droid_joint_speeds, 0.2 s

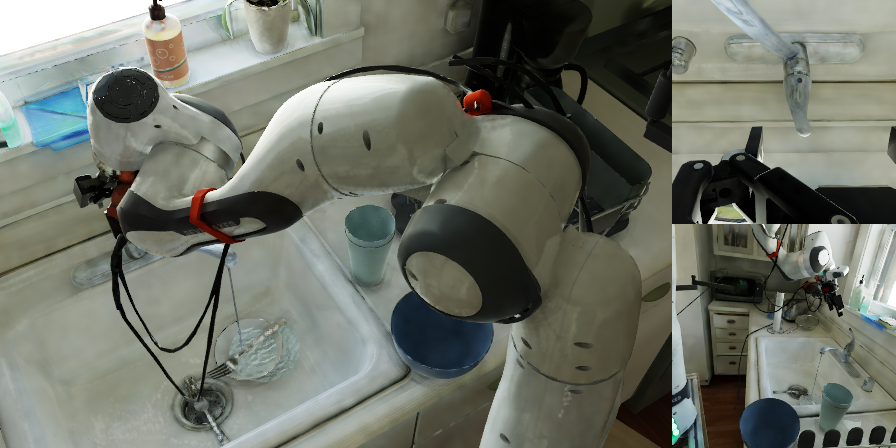R joints 6 5 1 -115 -23 147 42, 683 49 289, 47 -15 -87, 32 95 0, 88. Camera -56 425 1071, 44 -51 -74, -76 -65 0

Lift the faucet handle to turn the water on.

done
